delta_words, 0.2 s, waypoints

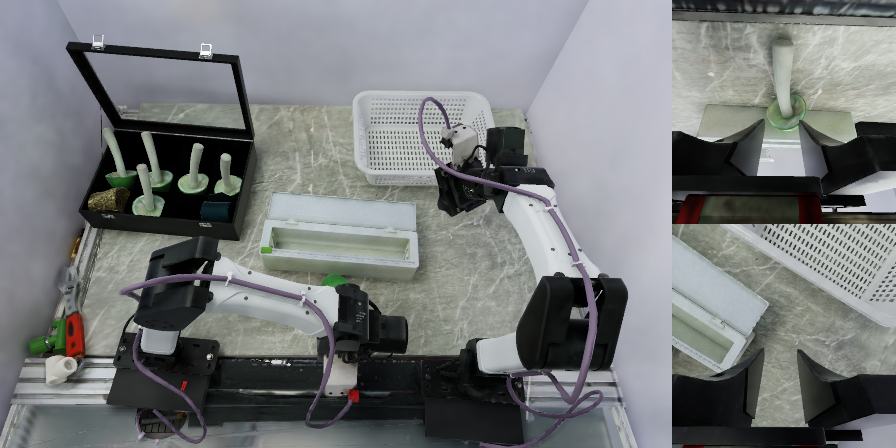R 257 776 509, -32 77 55, 86 0 50, 41. L 31 855 284, -1 96 28, -100 1 -4, 44. Camera 939, 2 87 50, 100 -2 0

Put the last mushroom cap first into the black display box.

R right 0 open 1 L right 1 down 4 tipaway 0 open 1
